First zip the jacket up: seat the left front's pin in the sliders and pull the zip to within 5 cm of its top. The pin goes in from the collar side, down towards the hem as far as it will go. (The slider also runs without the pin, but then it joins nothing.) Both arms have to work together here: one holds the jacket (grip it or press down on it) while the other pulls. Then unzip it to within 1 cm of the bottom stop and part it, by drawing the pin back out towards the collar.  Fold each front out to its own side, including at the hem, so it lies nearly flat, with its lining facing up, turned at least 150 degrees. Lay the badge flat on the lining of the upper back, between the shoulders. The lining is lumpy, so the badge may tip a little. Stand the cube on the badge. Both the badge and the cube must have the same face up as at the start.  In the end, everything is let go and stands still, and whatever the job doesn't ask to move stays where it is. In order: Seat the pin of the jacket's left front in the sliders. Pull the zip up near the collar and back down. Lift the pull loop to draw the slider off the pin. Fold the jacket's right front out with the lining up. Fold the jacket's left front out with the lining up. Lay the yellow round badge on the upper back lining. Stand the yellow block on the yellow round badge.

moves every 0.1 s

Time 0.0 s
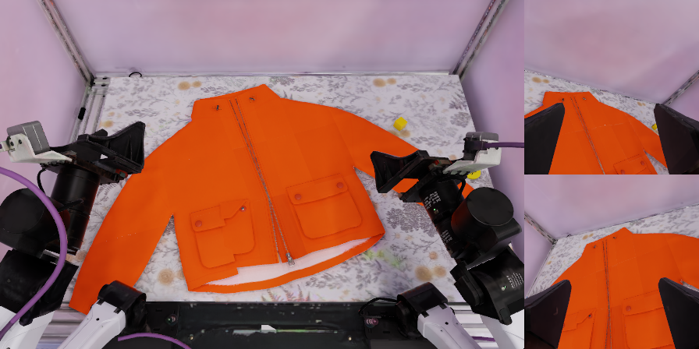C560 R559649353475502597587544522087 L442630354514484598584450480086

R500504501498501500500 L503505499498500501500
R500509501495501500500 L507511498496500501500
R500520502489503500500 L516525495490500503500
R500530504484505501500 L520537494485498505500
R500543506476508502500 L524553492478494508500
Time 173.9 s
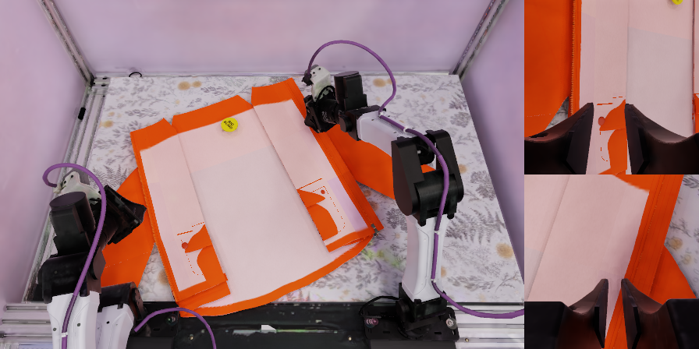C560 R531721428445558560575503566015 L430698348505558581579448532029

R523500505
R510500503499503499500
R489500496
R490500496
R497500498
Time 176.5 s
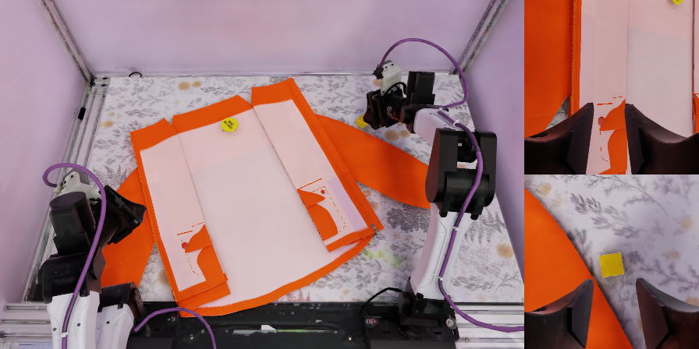C560 R574724435459559569587503550044 L430698348505558581579448532029

R494498501503496501500
R494498501503496501500
R494498501503496501500
R495499500502497501500
R496500500
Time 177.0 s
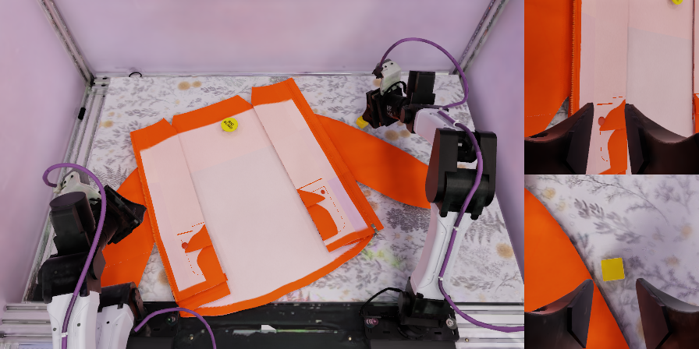C560 R573723436457557570586502552044 L430698348505558581579448532029

R497502499
R498503498
R499504497
R499504497
R500504497
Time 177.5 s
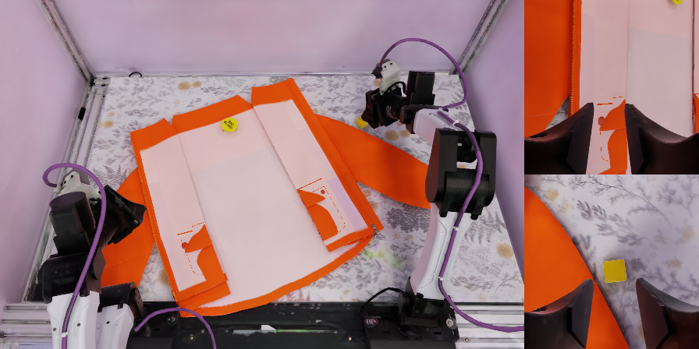C560 R572723436456556570585502553044 L430698348505558581579448532029

R500503498
hold
hold
hold
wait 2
R499505503500499500496
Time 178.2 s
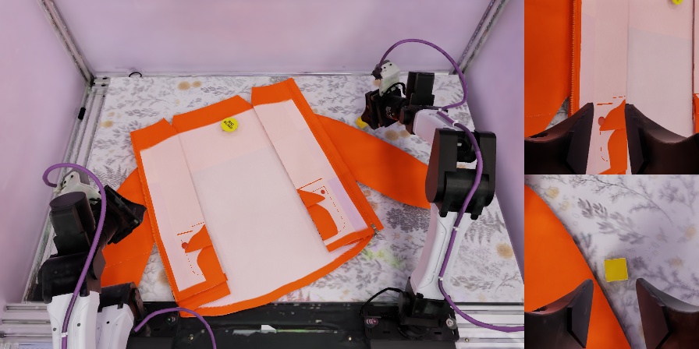C560 R572724435456557569585502553043 L430698348505558581579448532029

R498510505500497500500
R495518509500494501500
R493522514501491501500
R492516518503491501500
R493509519505492500500
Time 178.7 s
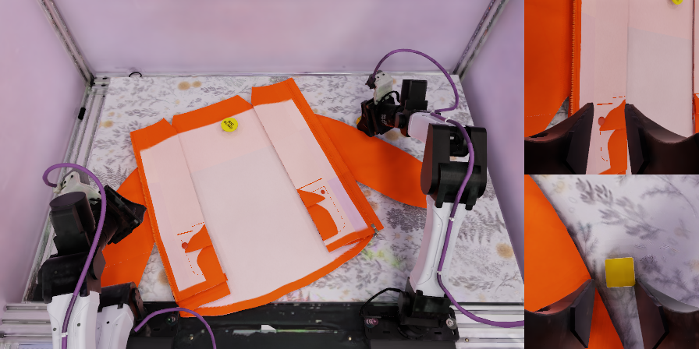C560 R571735436451559564582505558040 L430698348505558581579448532029

R495501516506495500500
R496503513505496500500
R497506509503498500500
R497505508
R497502505
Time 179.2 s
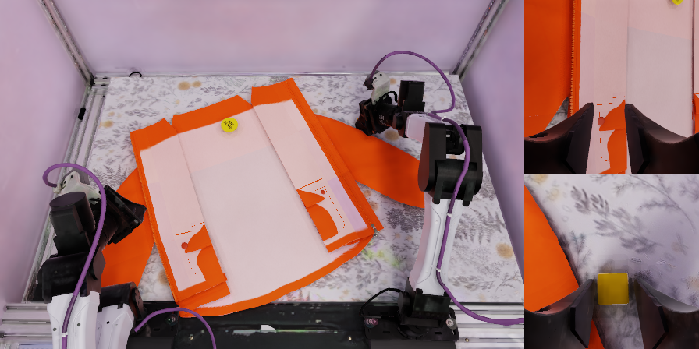C560 R570737440450556565580502560040 L430698348505558581579448532029

R497501504
R497501503500499501474
R497501503500499501474
R497501502499499501482
R498501502499499501489
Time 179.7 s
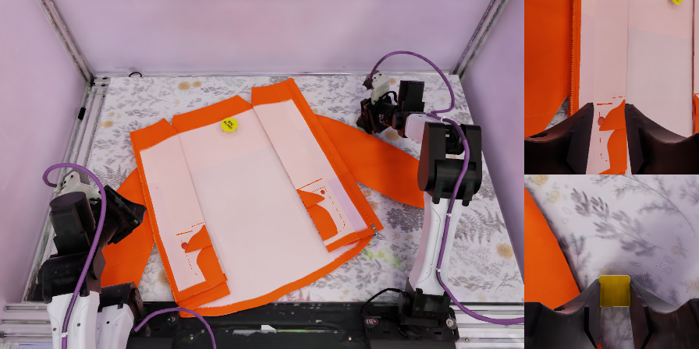C560 R570737440449556566580502560026 L430698348505558581579448532029

R498501501499499501489
R499501500499499500489
R499501498
R499501498
R500501498
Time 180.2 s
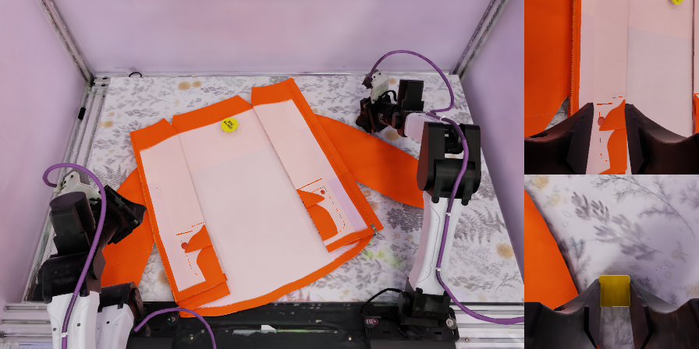C560 R569737441448555565579502561026 L430698348505558581579448532029

R500501498
hold
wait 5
R500494499
R500488499
R500477499
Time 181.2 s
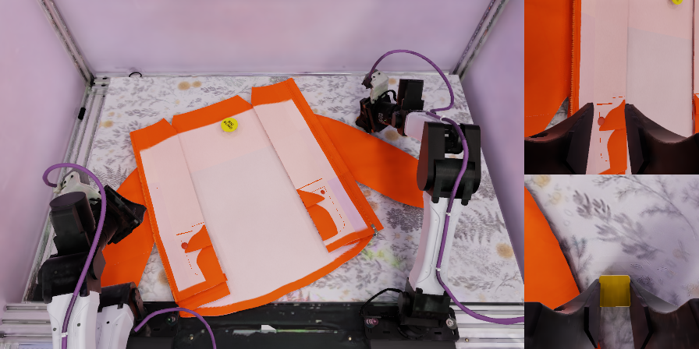C560 R569737441448557564579503561026 L430698348505558581579448532029

R500466500
R497456500
R494447501503501500490
R482436502506501500490
R472427505509501500490
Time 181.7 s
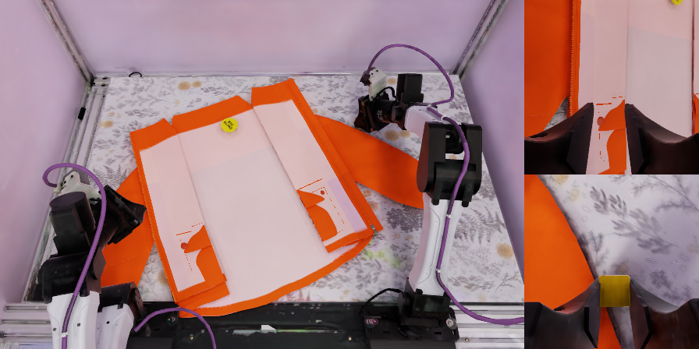C560 R566733437447561559578508562026 L430698348505558581579448532029

R460428504509502499490
R454432503509503499490
R452446502509505499490
R452457501508506500490
R447465500508507500490
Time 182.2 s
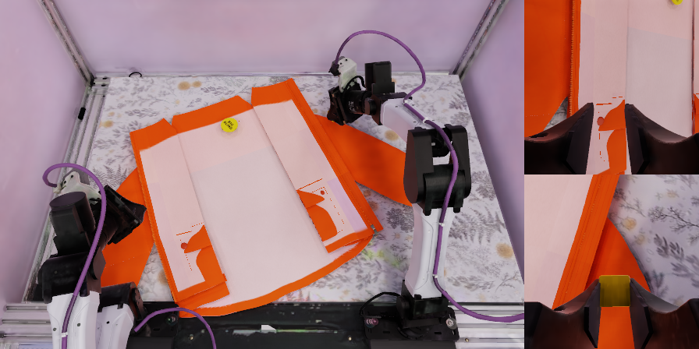C560 R546722434445561557575507566026 L430698348505558581579448532029

R440470498508508501490
R431470497509508501490
R425468498510508502490
R428466501511509502490
R432465506512510503490
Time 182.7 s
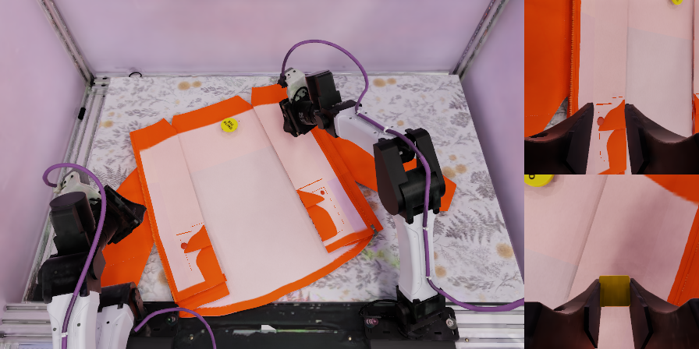C560 R513722424446564554573505568026 L430698348505558581579448532029

R441468512512511504490
R449478514510511504490
R455495512508511503490
R457505512507510503490
R462509512507509504490
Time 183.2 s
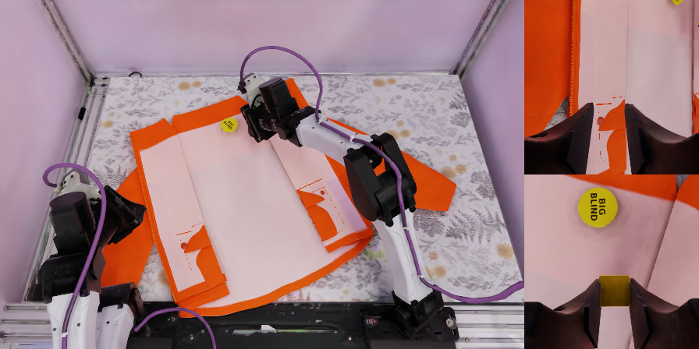C560 R490724421447564556574503567026 L430698348505558581579448532029

R464507513508509505490
R476495517510509506490
R485484522511508507490
R493473524512508507490
R496469526512507508490
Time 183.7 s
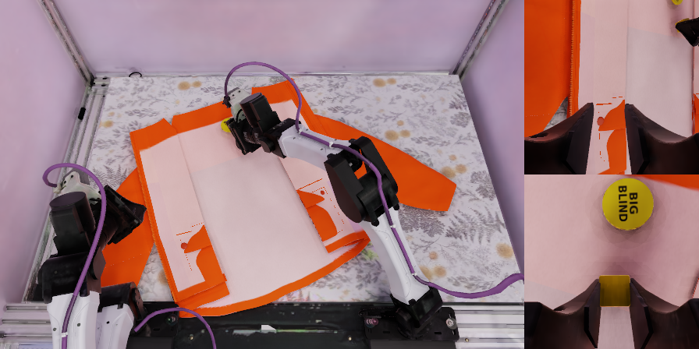C560 R483732418450566556575502566026 L430698348505558581579448532029

R497471525511507507490
R497472523510507507490
R497472523510506507490
R498474522510506506490
R498476520509505506490
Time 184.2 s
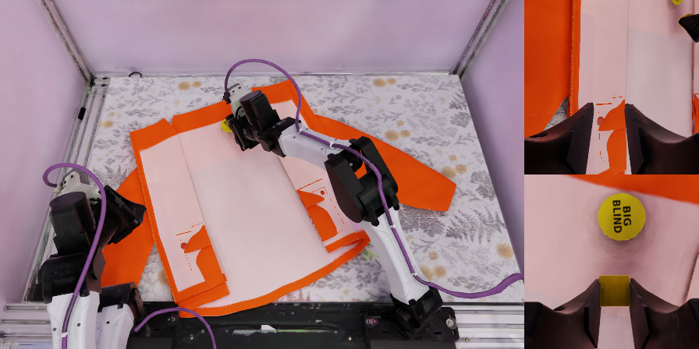C560 R483730420450563559577502564026 L430698348505558581579448532029

R497480515507504505490
R498485510505502504490
R499490506503501503490
R500494503
R501497501
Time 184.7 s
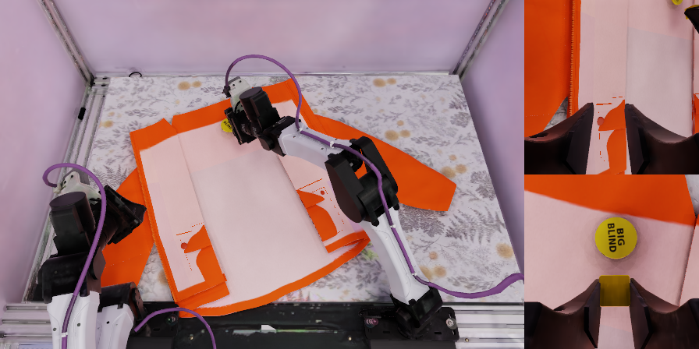C560 R481726424449557564579501562026 L430698348505558581579448532029

R502498500
R501499499
R501499498
R500499498
R500499498
R500499498
R500499498
R500499498
R500499498
R500499498
R496500504
R492500510
R484502521
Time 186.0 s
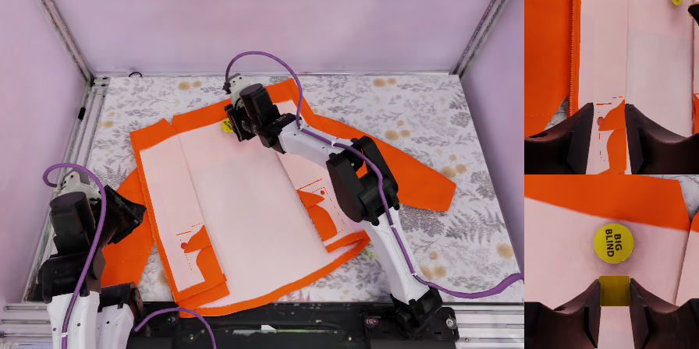C560 R480721427448555566579501561026 L430698348505558581579448532029

R478510529
R481529526496500496490
R488545517492500493490
R497550505491500492490
R501544499492500493490
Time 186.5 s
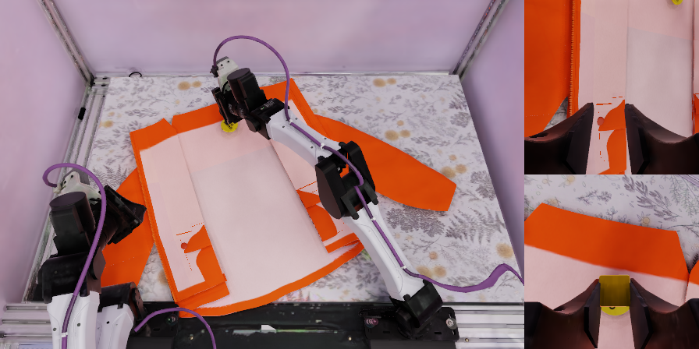C560 R472721437447552567579501561026 L430698348505558581579448532029

R503538496494500494490
R501533498496500496490
R500531499497500497490
R500531499497500497490
R500530499497500497490
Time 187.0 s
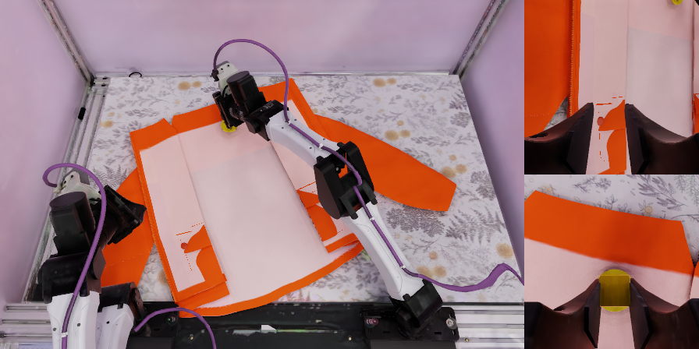C560 R473724436448554566579501561026 L430698348505558581579448532029

R500528499497500497490
R500528499497500497490
R500527499497500497490
R500526499498499497490
R500523499498500498490
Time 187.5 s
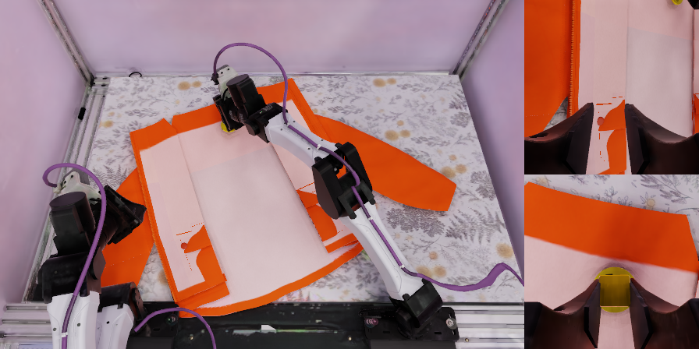C560 R473728436449557565579501561026 L430698348505558581579448532029

R500514499
R499503500
hold
hold
hold
hold
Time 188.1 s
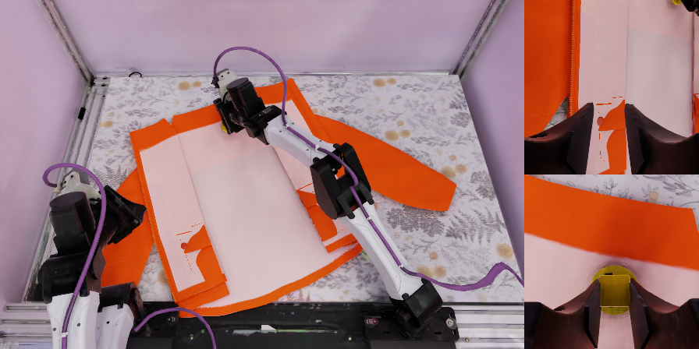C560 R473731436449557565579501561026 L430698348505558581579448532029

hold
hold
hold
R502501500
hold
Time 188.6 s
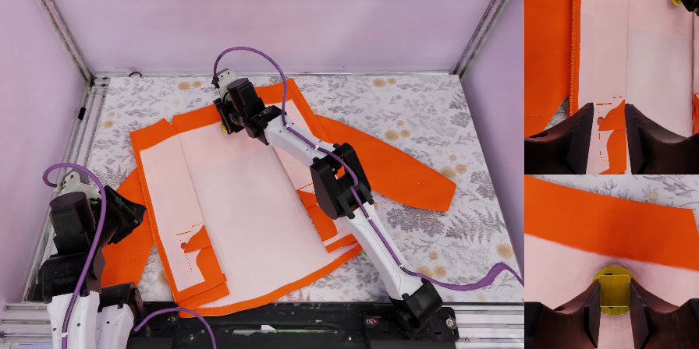C560 R473731436449557565579501561026 L430698348505558581579448532029

hold
hold
hold
R500499499500500500530
R500499499500500500530
R500499499500500500524
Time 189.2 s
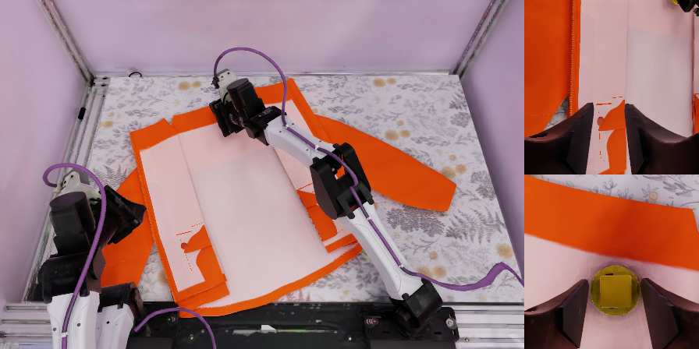C560 R473731436449557565579501561054 L430698348505558581579448532029

hold
R500497500
R500496500
R500496500
R500497500
R500497500
R500496500
R500497500
R500492499
R501486498
R503478496
R505469494
R511460486
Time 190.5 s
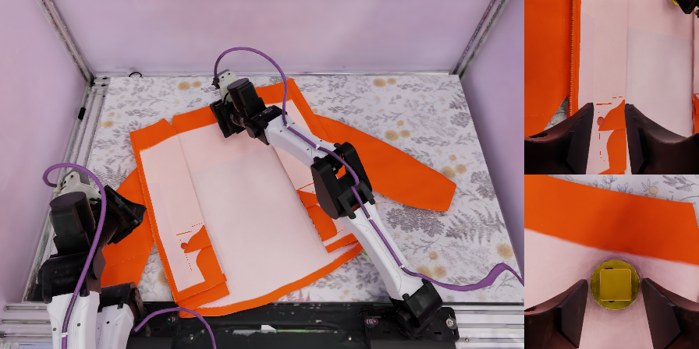C560 R474731435450558564579501561054 L430698348505558581579448532029

R516454479
R525453468
R527450464503499502500
R523456469505499503500
R517461477506499504500
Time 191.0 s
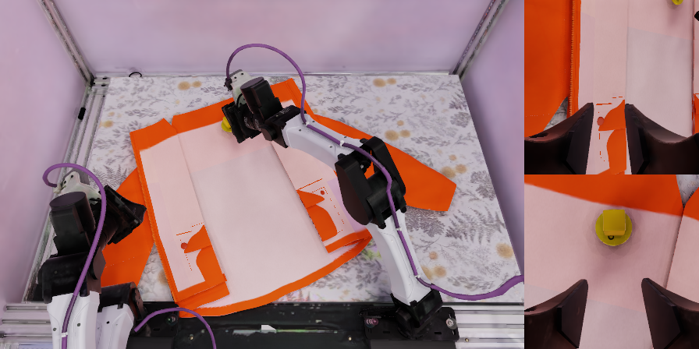C560 R485716420451561562579501561054 L430698348505558581579448532029

R507474490505499504500
R502488497503499503500
R498496502502499502500
R498499502
R498499502
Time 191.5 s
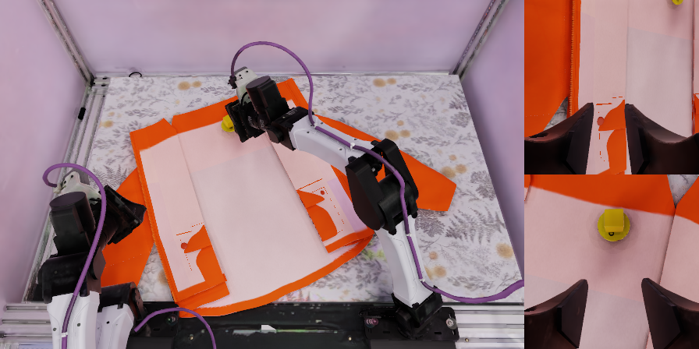C560 R487712418450559564579501561054 L430698348505558581579448532029

R497498502
R498499502
hold
hold
hold
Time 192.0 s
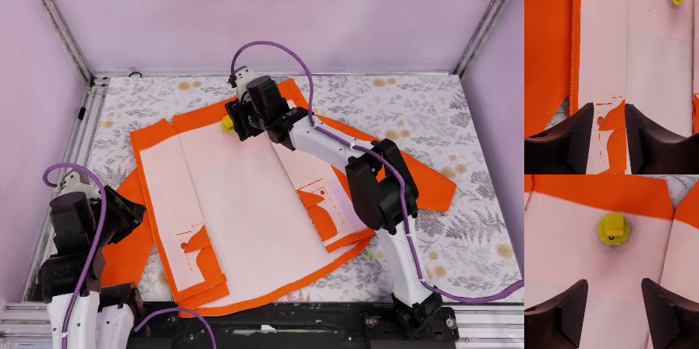C560 R486711419449557565579501561054 L430698348505558581579448532029

hold
hold
R500502499
R499502499
hold
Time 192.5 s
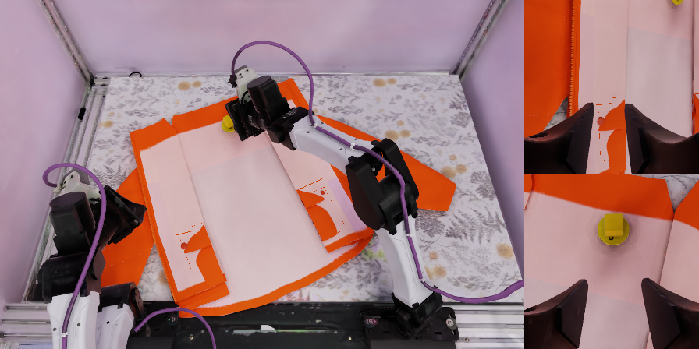C560 R486711419449557565579501561054 L430698348505558581579448532029

hold
hold
hold
hold
hold
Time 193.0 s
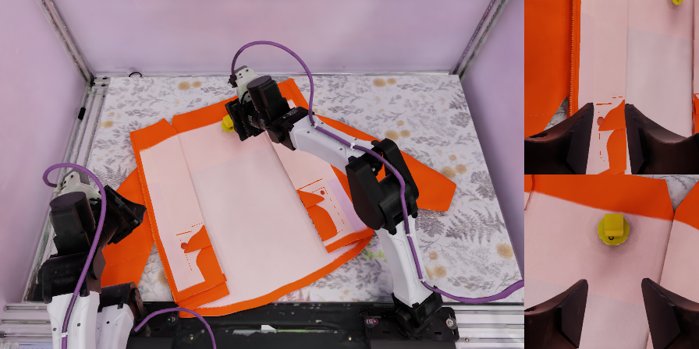C560 R486711419449557565579501561054 L430698348505558581579448532029

hold
hold
hold
hold
hold
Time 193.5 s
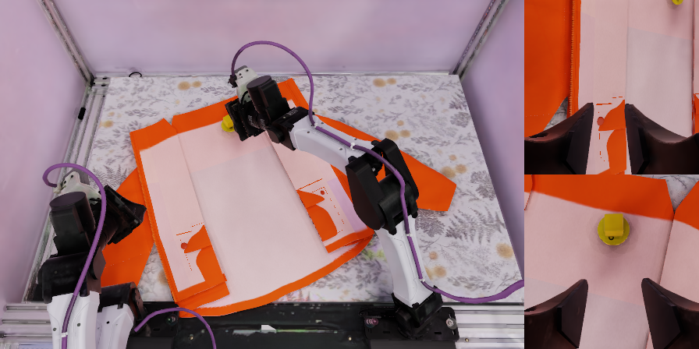C560 R486711419449557565579501561054 L430698348505558581579448532029

done
